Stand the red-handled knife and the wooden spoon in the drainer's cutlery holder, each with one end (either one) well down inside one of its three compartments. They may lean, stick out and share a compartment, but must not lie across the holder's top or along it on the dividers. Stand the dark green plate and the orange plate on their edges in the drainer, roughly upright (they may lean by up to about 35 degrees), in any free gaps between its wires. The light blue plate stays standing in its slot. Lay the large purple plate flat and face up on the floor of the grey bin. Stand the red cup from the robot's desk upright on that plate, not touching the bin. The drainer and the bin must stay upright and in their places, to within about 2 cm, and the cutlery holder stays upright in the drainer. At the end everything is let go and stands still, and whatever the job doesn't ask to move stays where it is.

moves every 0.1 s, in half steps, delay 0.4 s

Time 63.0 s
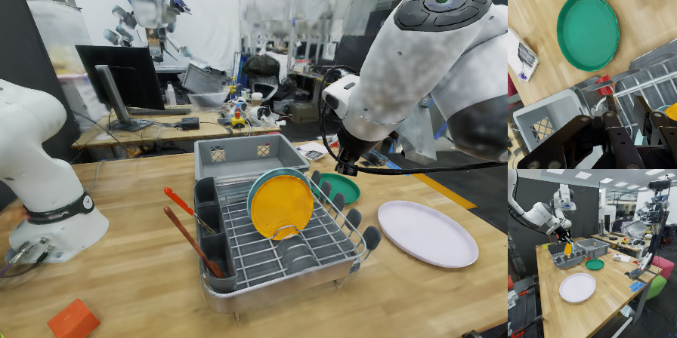C533 R559570358514585551474552419024e632452270

R577564602448554533500
R579564608453554540500
R580564612457552545500
R582566617462550549500
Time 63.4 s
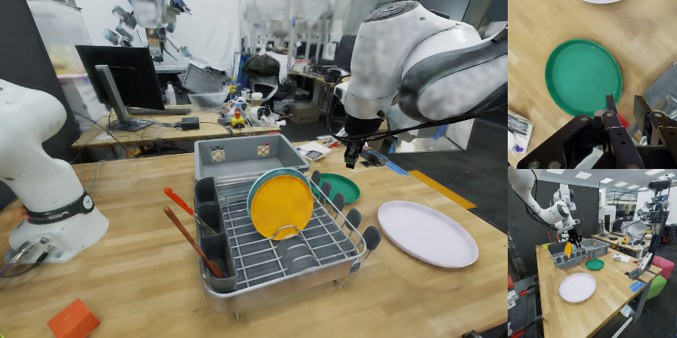C533 R574578372519596522443529423024e634457282

R583570621468548554500
R573576616476540553500
R560582610483534548500
R527582582489524540500
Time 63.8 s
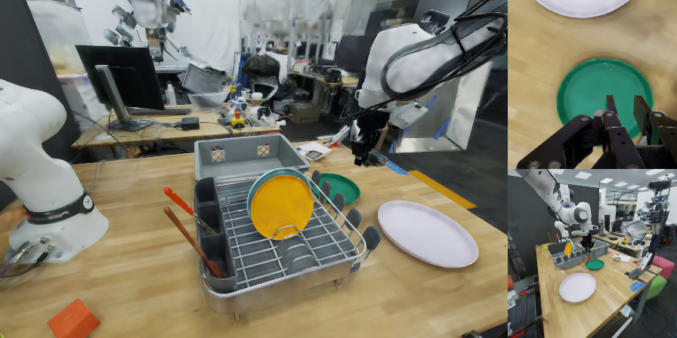C533 R590587387504600497419502441024e640466297

R496580561493516534500
R474562539499508526500
R466544529500504519500
R469520521501500515500
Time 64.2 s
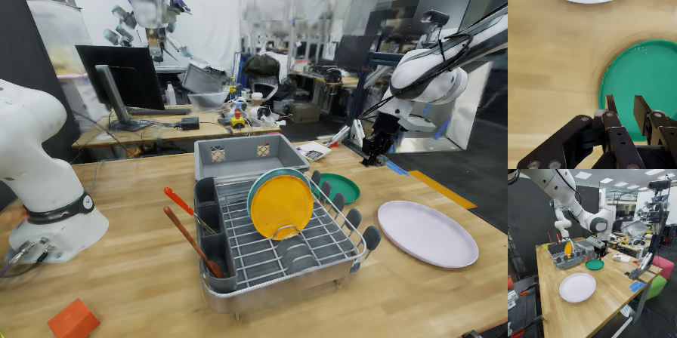C533 R606599403481598489410478463024e650478309

R476502517502500512500
R482494515502500512500
R484492514502500512500
R485494512501498510500
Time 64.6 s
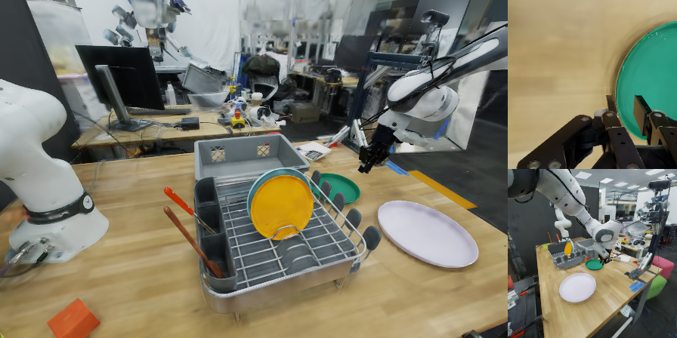C533 R607609407473595488410470469024e653487315

R484494510501498510500
R488496508501498508500
R494500506500498506500
hold
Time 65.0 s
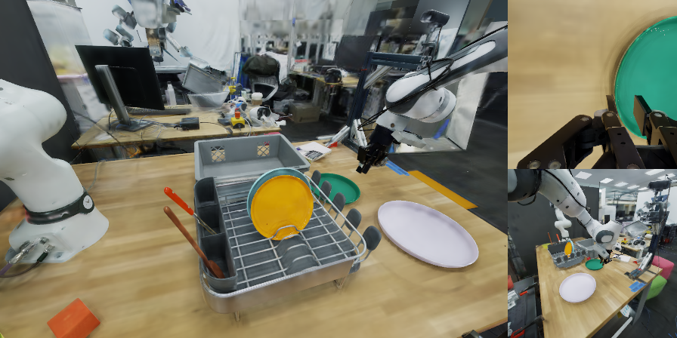C533 R606610408472595488410469470024e653488316

hold
hold
R499498496
R499496496
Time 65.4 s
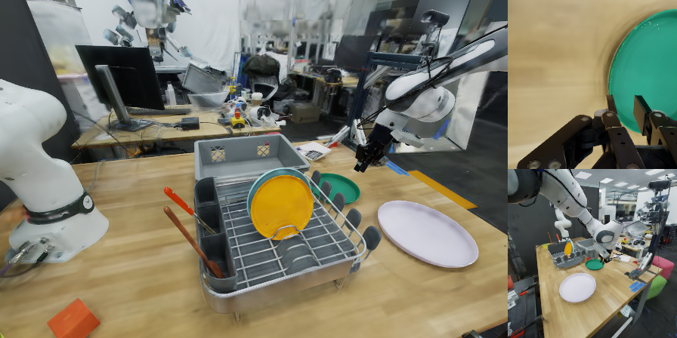C533 R604609410468594488411466469024e654489317

R501498496
R502498495
R503498497
R503498497
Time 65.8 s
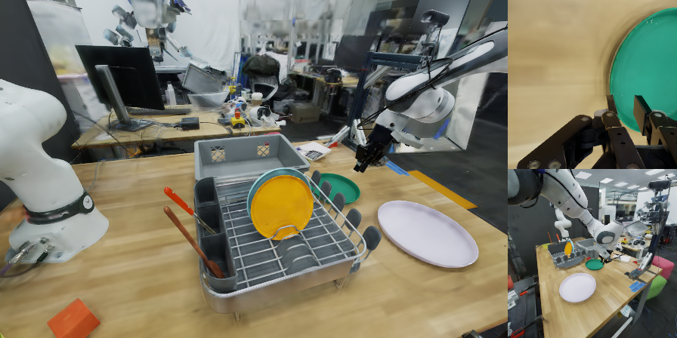C533 R604610410467594488412465469024e654490317

R503498497
R503498497
R503498497
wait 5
R501506497
R501514497
R498534494
R494554494
R488566491
R483572495
R481570500
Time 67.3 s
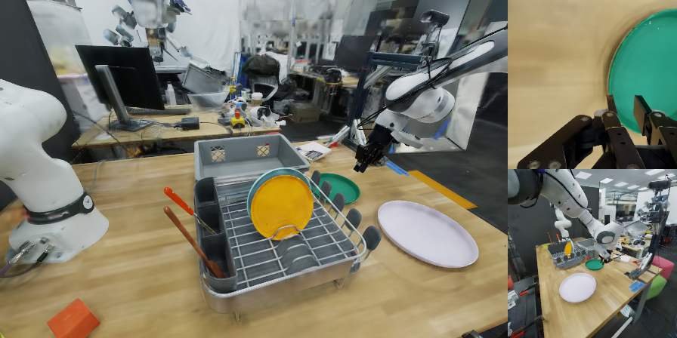C533 R604610410467594488412465469024e654490317

R480566505
R484552508506500500500
R487542511506500500500
R492530513506500500500
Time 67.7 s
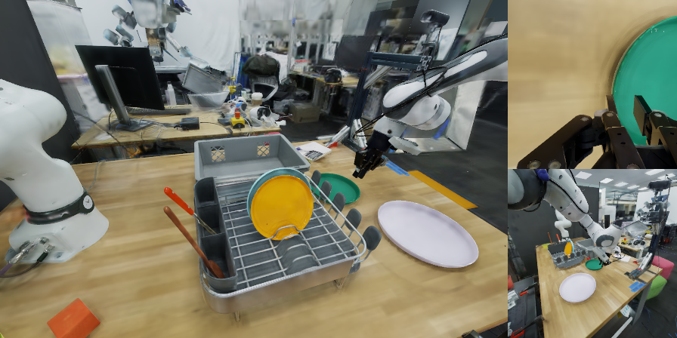C533 R603616407467593486412464470024e654493318

R495522515506500498500
R495518515506500498500
R495518515506500498500
R495518515506500498500
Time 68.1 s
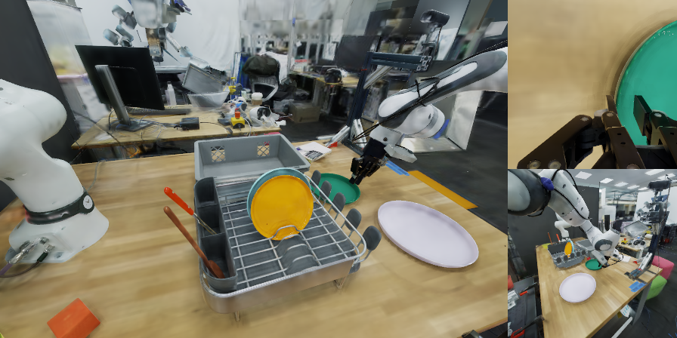C533 R602622406467593486412464470024e653496320

R495518515506500498500
R496516512
R497514510
R500508506
R501502504
